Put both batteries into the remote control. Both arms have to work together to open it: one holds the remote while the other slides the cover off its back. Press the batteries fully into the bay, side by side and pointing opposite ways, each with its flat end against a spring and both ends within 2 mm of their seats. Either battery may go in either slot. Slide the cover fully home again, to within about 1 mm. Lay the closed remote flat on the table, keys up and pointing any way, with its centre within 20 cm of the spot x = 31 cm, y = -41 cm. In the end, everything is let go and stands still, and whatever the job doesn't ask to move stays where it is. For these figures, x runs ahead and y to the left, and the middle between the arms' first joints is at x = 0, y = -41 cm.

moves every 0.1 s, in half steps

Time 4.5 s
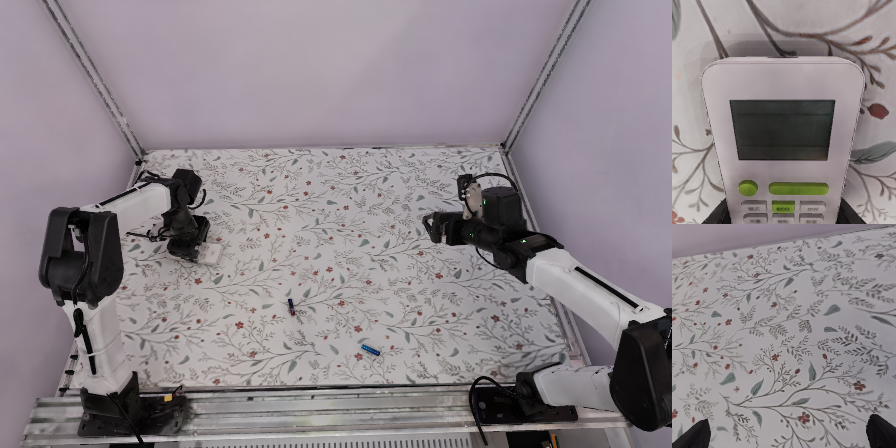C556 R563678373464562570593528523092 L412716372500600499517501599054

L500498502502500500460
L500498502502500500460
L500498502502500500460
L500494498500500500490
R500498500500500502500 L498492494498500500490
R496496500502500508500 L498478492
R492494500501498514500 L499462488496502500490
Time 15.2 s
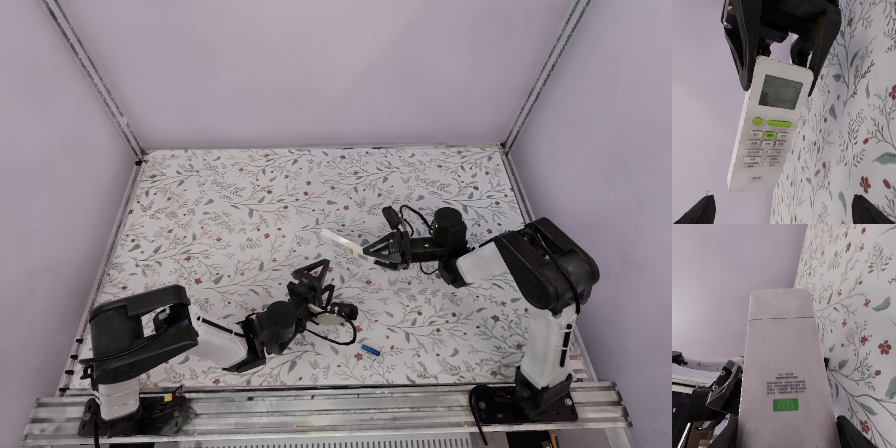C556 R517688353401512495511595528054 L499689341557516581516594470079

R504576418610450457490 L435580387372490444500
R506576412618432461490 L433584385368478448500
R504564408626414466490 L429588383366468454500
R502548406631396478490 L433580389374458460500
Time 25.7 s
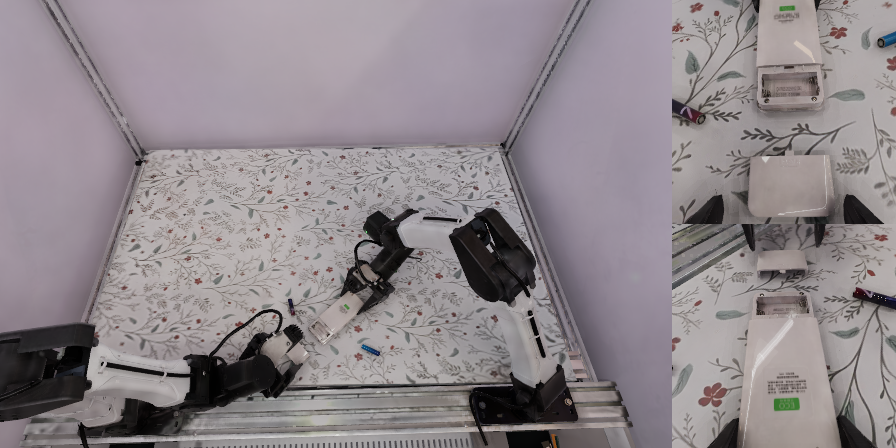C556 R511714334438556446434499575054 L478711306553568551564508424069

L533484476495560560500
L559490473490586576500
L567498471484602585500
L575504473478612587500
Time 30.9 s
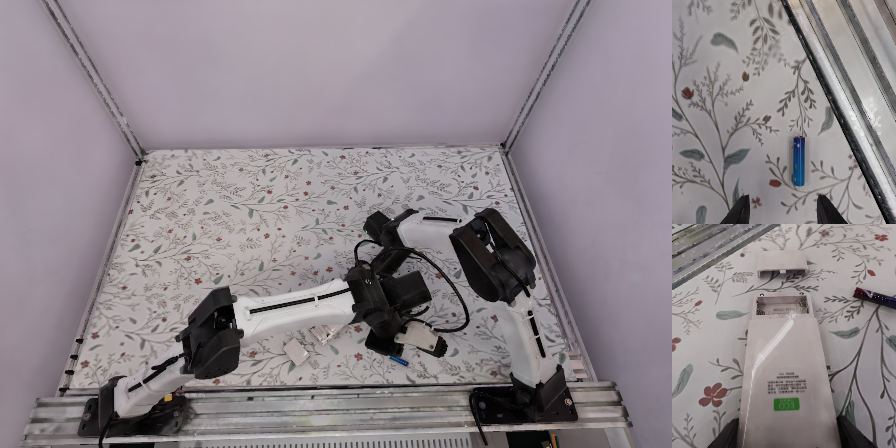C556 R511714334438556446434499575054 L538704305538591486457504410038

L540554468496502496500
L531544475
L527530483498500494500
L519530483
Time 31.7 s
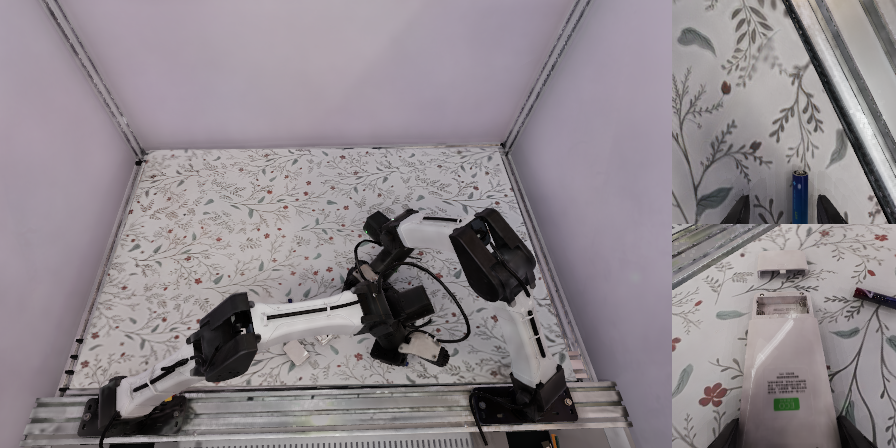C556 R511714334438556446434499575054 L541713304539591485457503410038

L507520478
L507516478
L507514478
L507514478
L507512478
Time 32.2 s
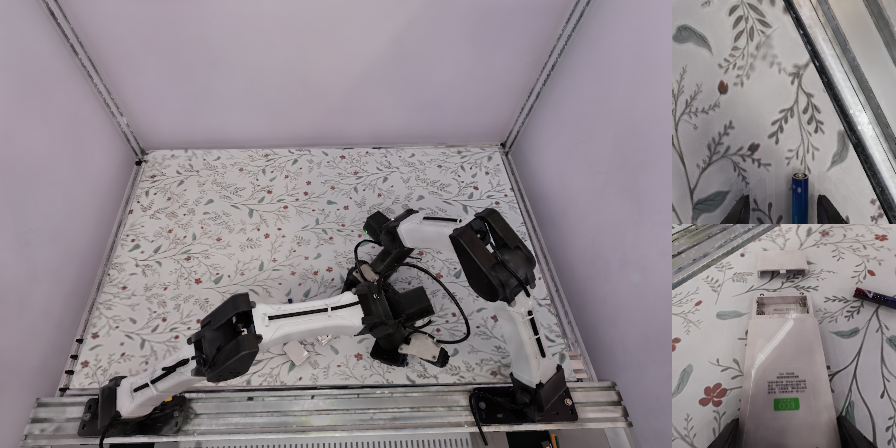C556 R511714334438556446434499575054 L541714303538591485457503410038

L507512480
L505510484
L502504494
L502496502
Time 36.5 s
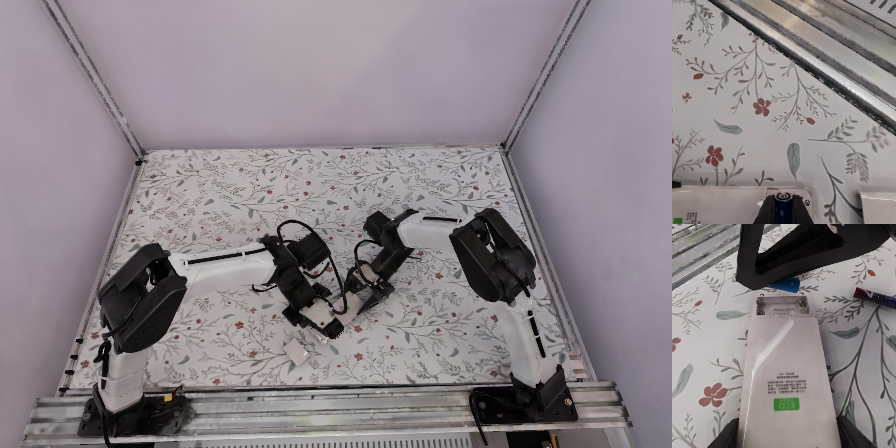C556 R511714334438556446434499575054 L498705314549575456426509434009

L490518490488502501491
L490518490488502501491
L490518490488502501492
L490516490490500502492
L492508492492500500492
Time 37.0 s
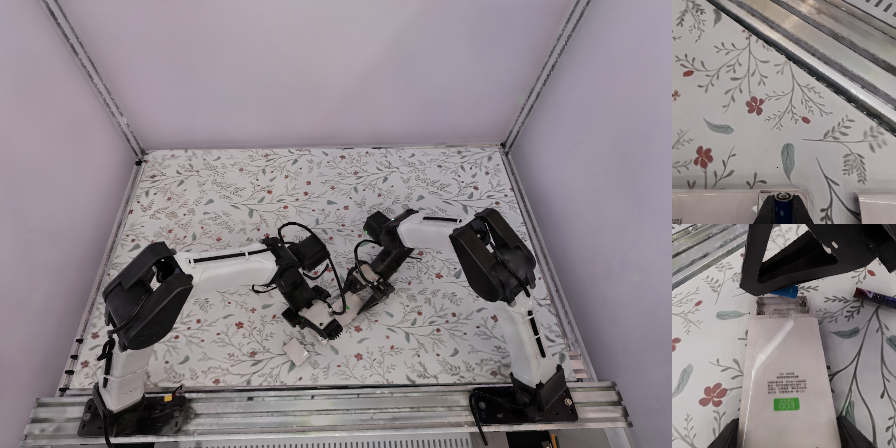C556 R511714334438556446434499575054 L498707313548574453426507434009

L494500494
L500496498
L502496500
hold
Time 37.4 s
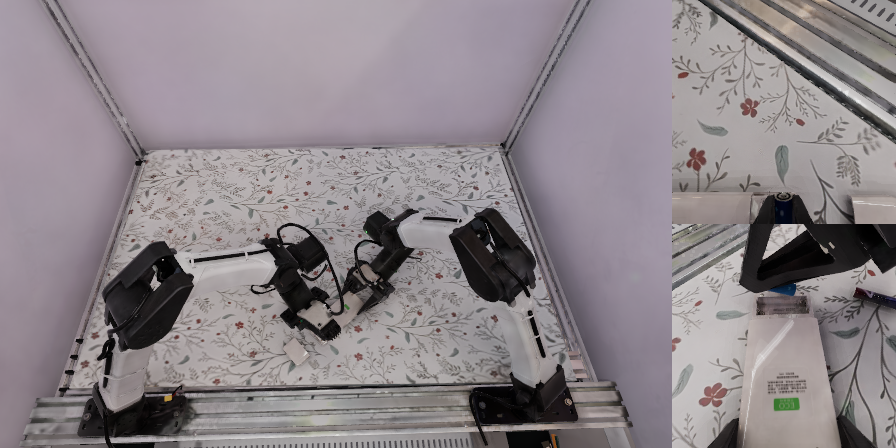C556 R511714334438556446434499575054 L497707312549573451425506434009

hold
L500500502
L502502502
L502506502502502502492
L502512502
L502518504
L500522508
L498522508
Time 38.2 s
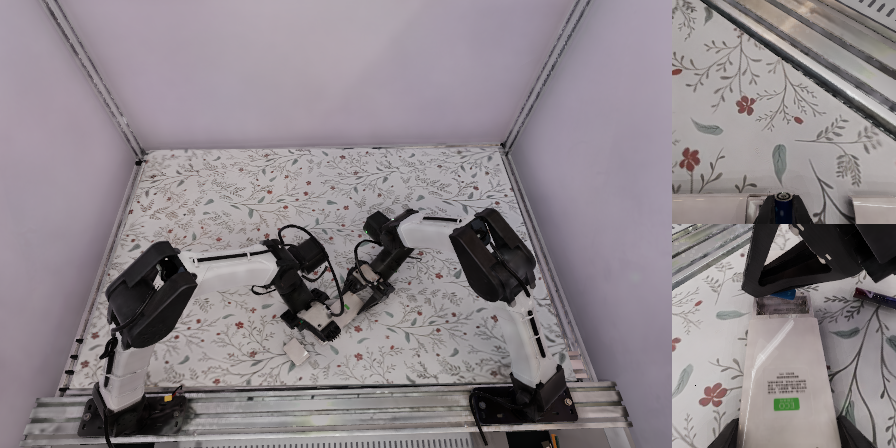C556 R511714334438556446434499575054 L497709312548573451425505434009

L496518510
L496514510
L494512508
L496512506
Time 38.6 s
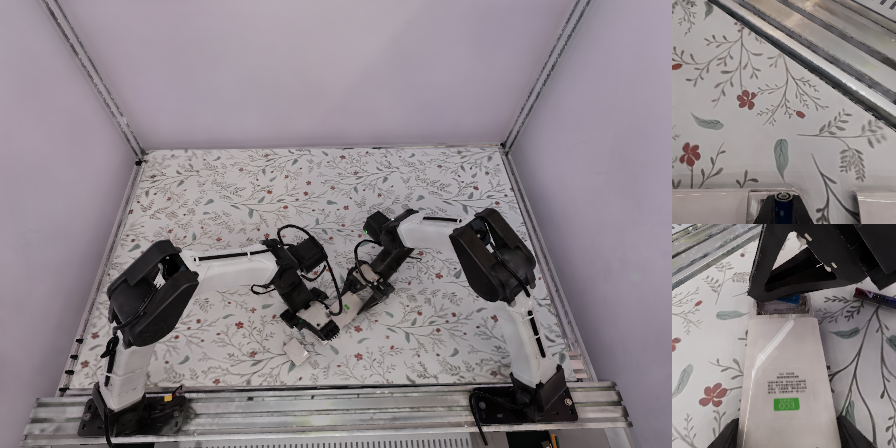C556 R511714334438556446434499575054 L496710313548573451425506434009

L496510504
L498510502
L498510502
L498510502
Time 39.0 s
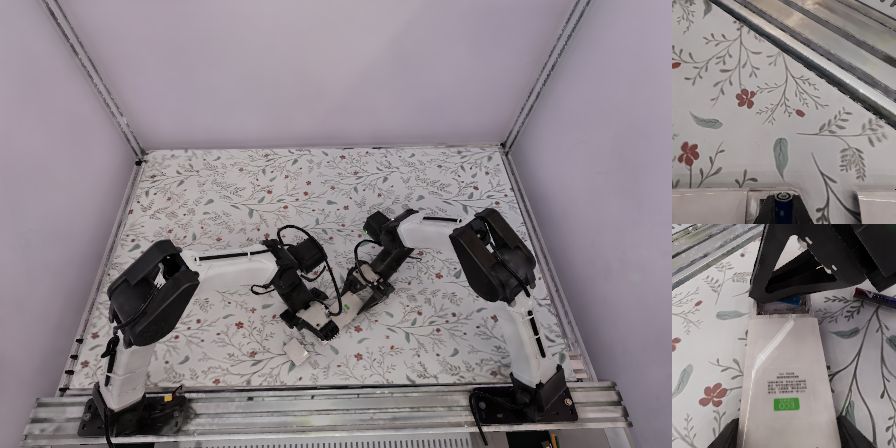C556 R511714334438556446434499575054 L496710313548573451425506434009

L498508502
L498504502
hold
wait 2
L498500502502498502514
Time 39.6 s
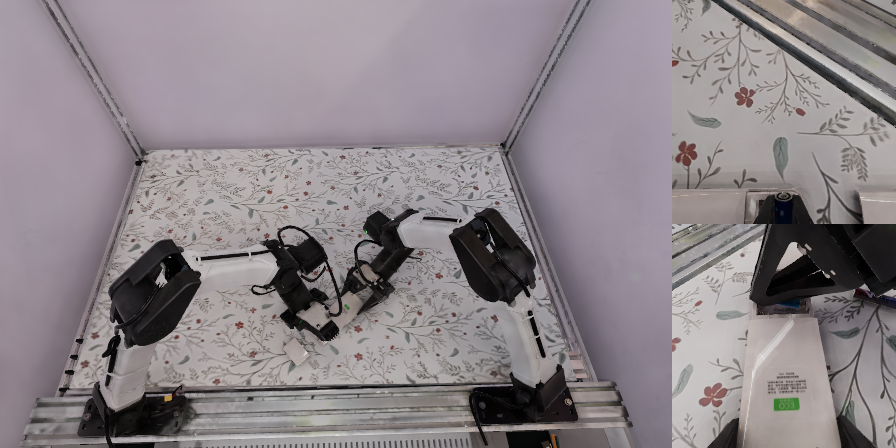C556 R511714334438556446434499575054 L496711313548573451425506434009

L498502502502498502506
L498500502502498502505
hold
L502496502
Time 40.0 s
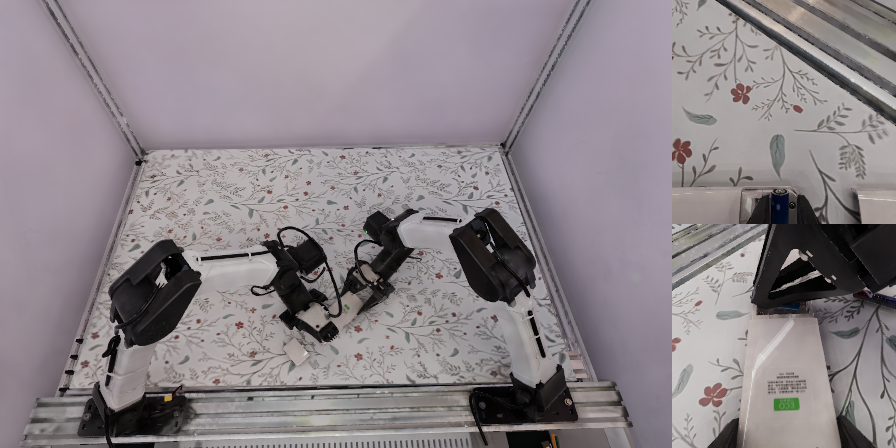C556 R511714334438556446434499575054 L496712313547573451425505434015

L502496502
L502496502
L498494498500500504500
L494494494500500508500
L486494495509500524500
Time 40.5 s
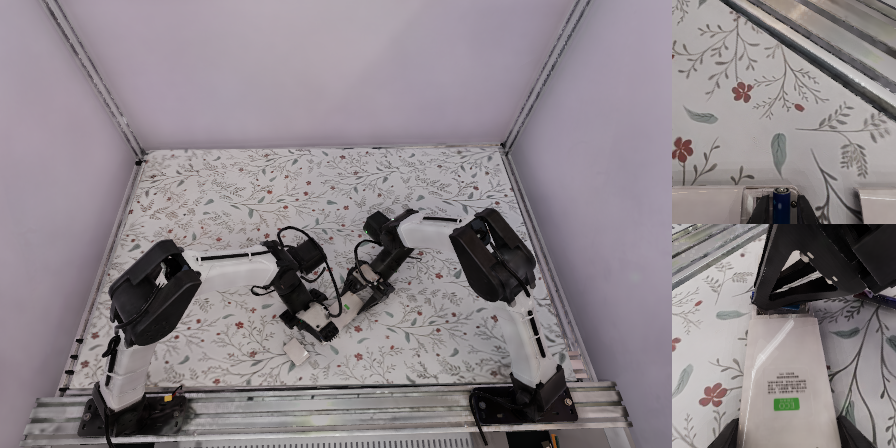C556 R511714334438556446434499575054 L496712313547574452425505434015

L482494499516498537500
L474494507535496560500
L467490511551496576500
L469484517570494583500
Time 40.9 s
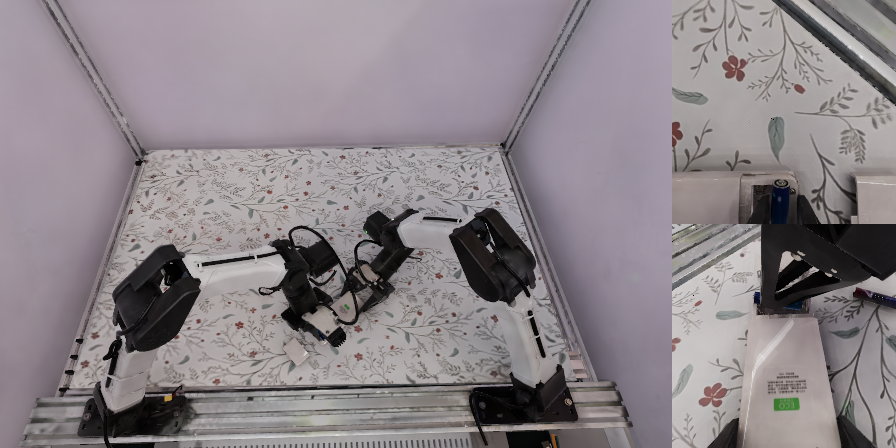C556 R511714334438556446434499575054 L494712314529589465425498433015

L471478523582492584500
L483478521585494570500
L491480518583494558500
L498492510564498541500
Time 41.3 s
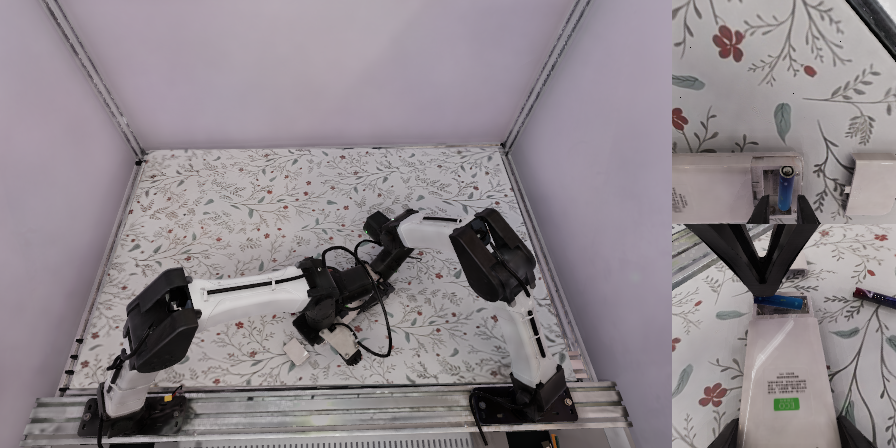C556 R511714334438556446434499575054 L495709314501600502425502434015

L500498502547498530500
L502500500527500517500
L506496498516502509500
L506496500508502504500
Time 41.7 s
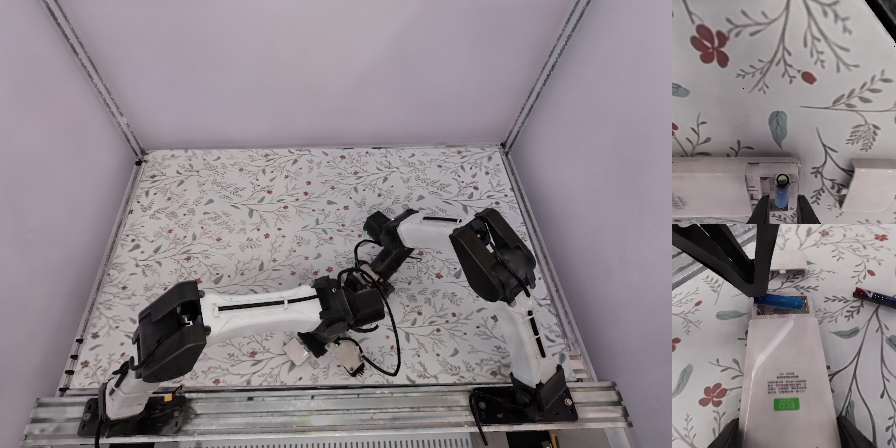C556 R511714334438556446434499575054 L495710313493599514425504434015

L506496500506502504500
L504496500506502504500
L504496500504502504500
L504496500
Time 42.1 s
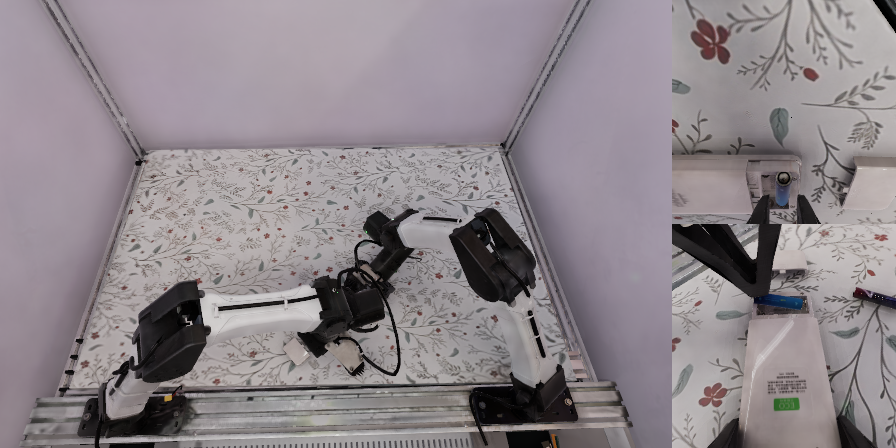C556 R511714334438556446434499575054 L495710314493599515425504434015

L506496498
L506498498
L502498496
hold
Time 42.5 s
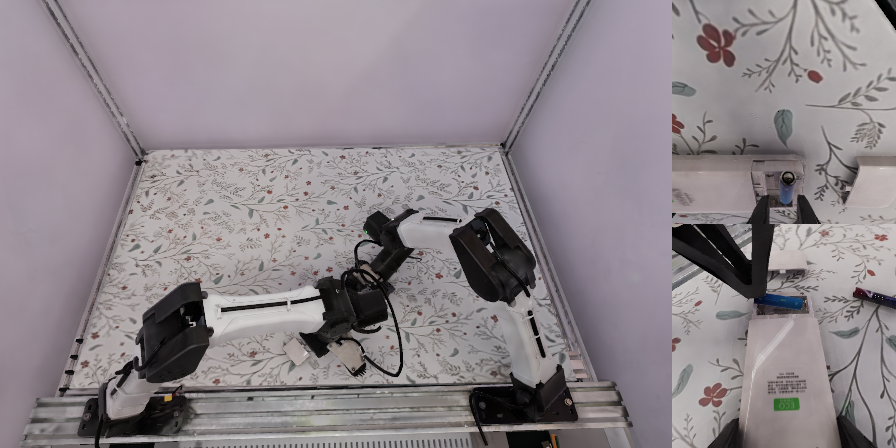C556 R511714334438556446434499575054 L496709314492598516424504435015

hold
hold
hold
hold
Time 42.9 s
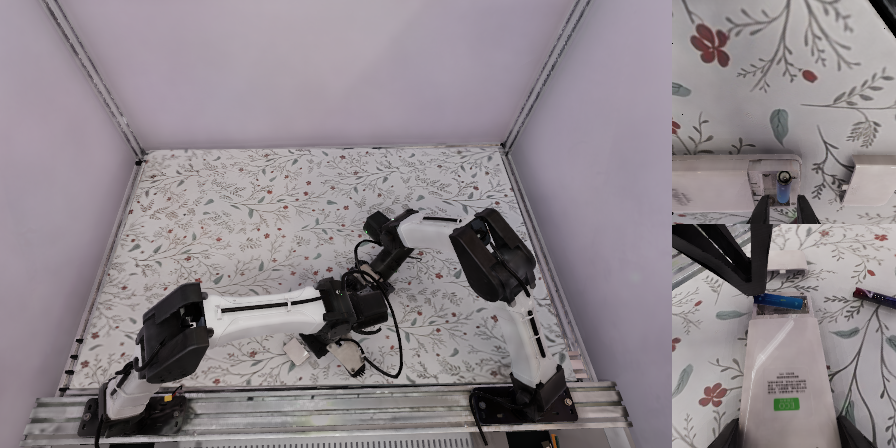C556 R511714334438556446434499575054 L496709313491598516424504435015

L504502502502498496491
L506504502502498496491
L504510506
L502514508500498494500
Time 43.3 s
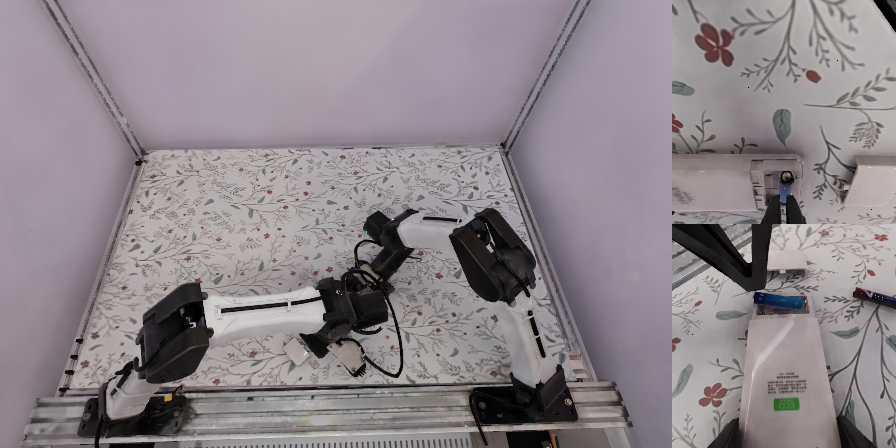C556 R511714334438556446434499575054 L496709314492598517424505435003

L498520510
L493526512
L490528510
L489526512
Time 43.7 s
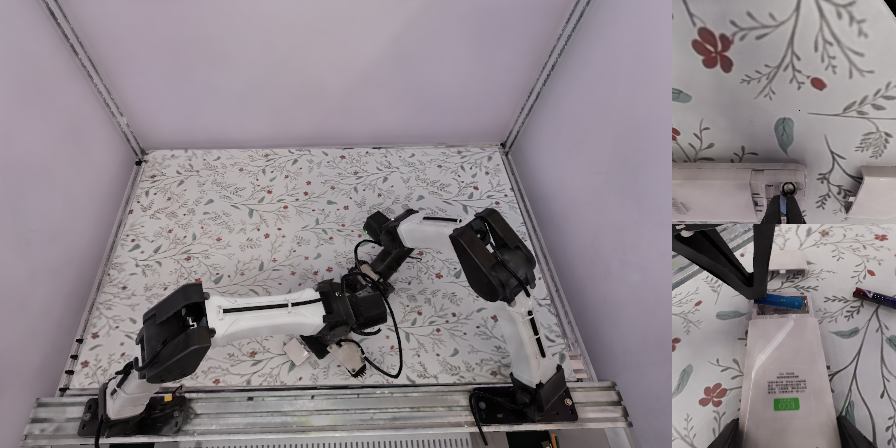C556 R511714334438556446434499575054 L496711314493598517424505435003

L487526513
L485528513
L485530511
L484530509
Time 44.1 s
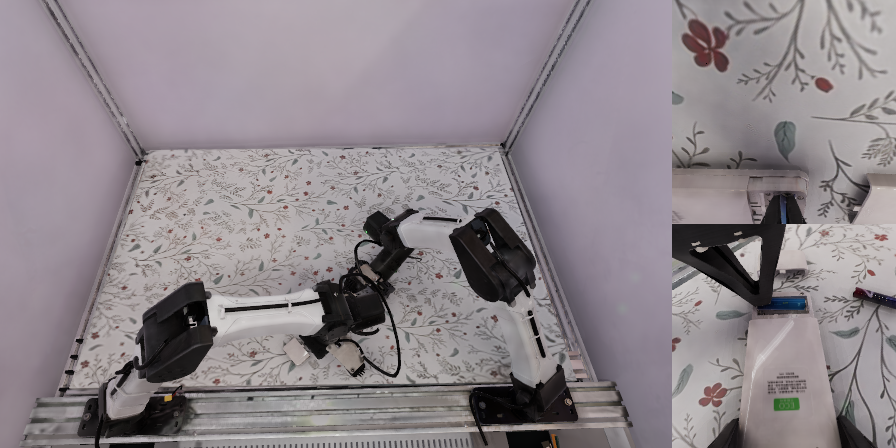C556 R511714334438556446434499575054 L496713314493598517425506434003

L484526507
L484522505498502502500
L484522505
L482520505
L482520505
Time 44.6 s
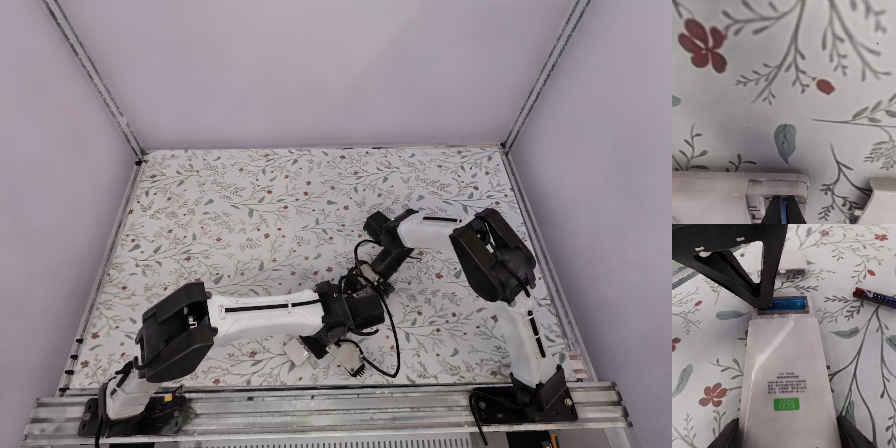C556 R511714334438556446434499575054 L496714314494598517425507434003

L482520505
L478518503496500506500
L472514499496500510500
L472500497493500512500
L472486493493502512500
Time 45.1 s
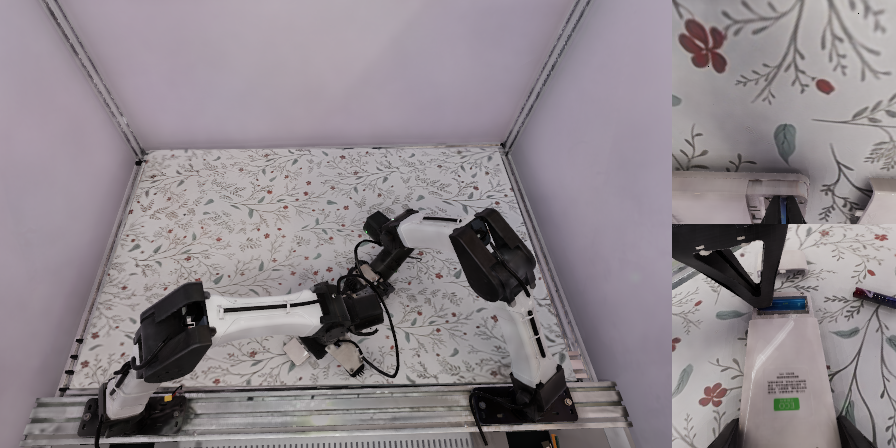C556 R511714334438556446434499575054 L496714314494598518425507435002

L478472493496502510500
L482460493496502508500
L496458498
L508460502500502496500
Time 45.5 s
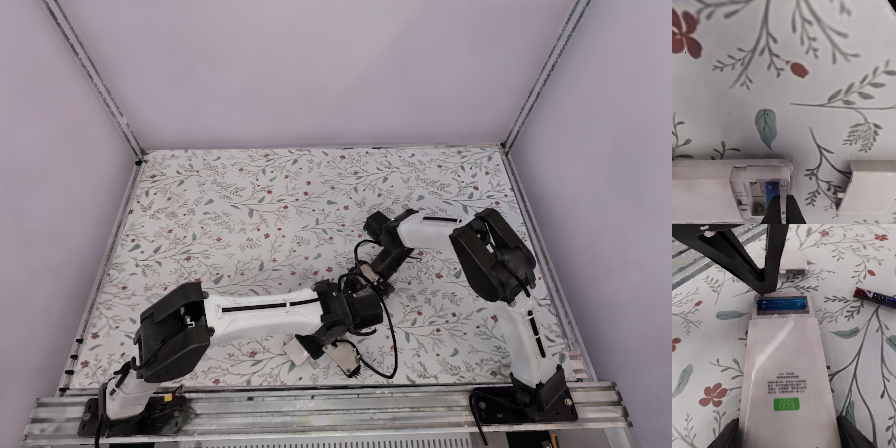C556 R511714334438556446434499575054 L494711314490598516424503435002

L508468502
L504476502
L504476502
L504476502
L504476502
L506476502
L506478502
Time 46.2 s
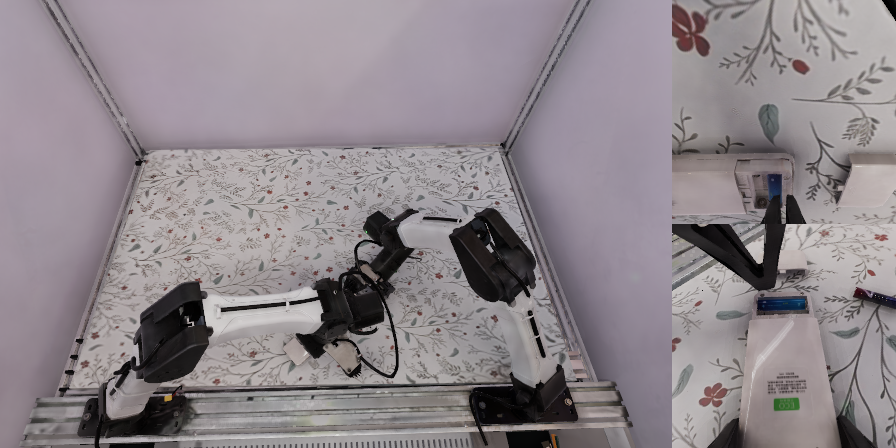C556 R511714334438556446434499575054 L494711314490598516424503435002

L506480502
L502484502
L502488500
L502490500
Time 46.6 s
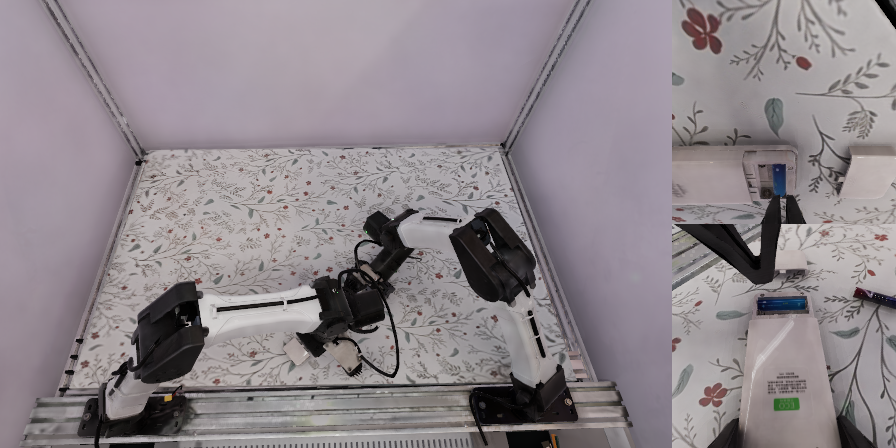C556 R511714334438556446434499575054 L494708314491598517424504436002

hold
hold
hold
hold
L498500500500498500535
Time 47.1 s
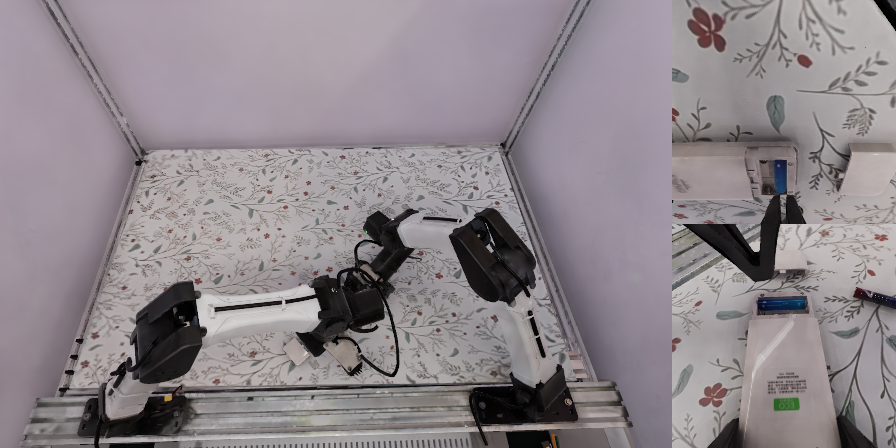C556 R511714334438556446434499575054 L494708314492598517424505435008

L494498498500498500535
L488490489498502500524
L481482481498504500500
L464478496490520502500
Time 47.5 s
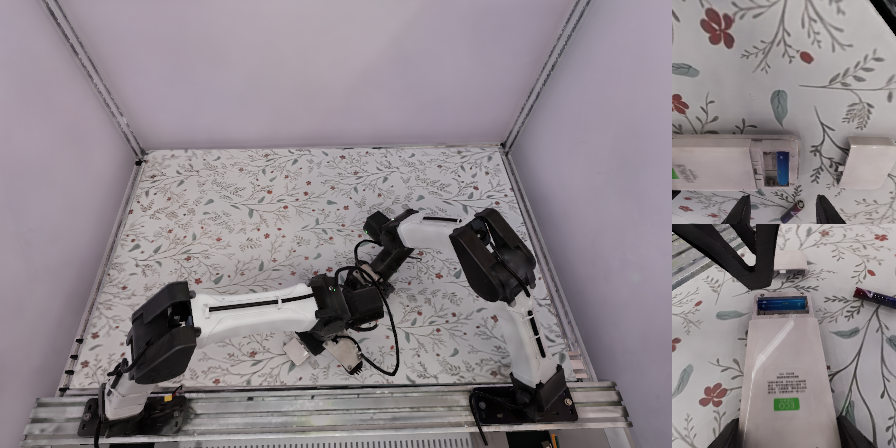C556 R511714334438556446434499575054 L494705314494598517423507436037

L447480512482536505500
L432488549474558505500
L424496579472572505500
L425510599476576499500
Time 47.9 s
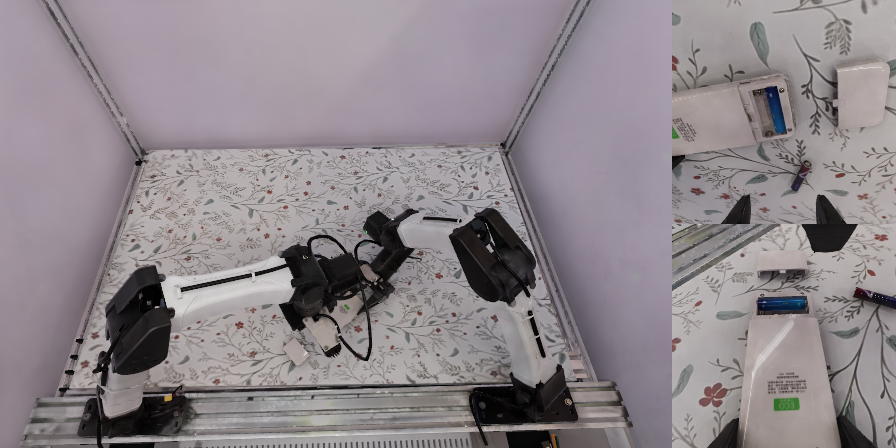C556 R511714334438556446434499575054 L486699325498599510412503452037

L433522601480576491500
L453544574484558491500
L470560553490540492500
L489570520494524494500
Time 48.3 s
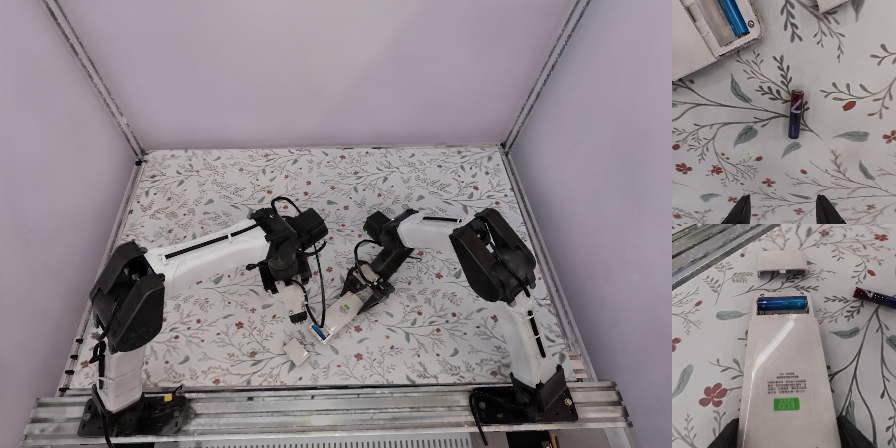C556 R511714334438556446434499575054 L475701340503600505404504471037

L500580496494512498500
L503580484492508502500
L503576480492504504500
L501576480490504504500
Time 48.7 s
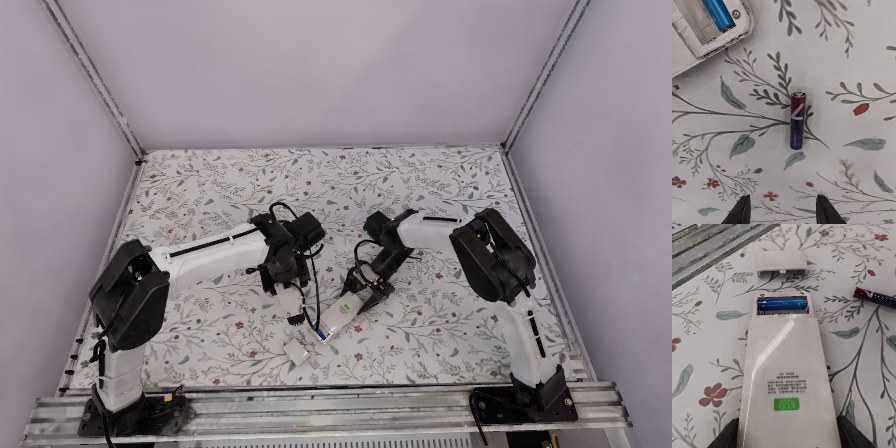C556 R511714334438556446434499575054 L475706341505600506404506474037

L497576478490504506500
L495572476488504507500
L497564476490504508500
L495558476490504508500
